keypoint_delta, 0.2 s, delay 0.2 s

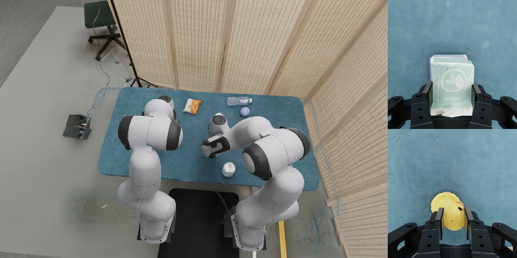R 131 1195 547, 0 100 0, 99 0 -11, 23. L -143 1204 678, 0 100 0, 99 0 12, 42. Camera 1265, 1 87 50, 100 -1 0

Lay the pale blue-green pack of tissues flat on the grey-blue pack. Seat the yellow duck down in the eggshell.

R490517500524501499480500505 L495510499462499495542499504
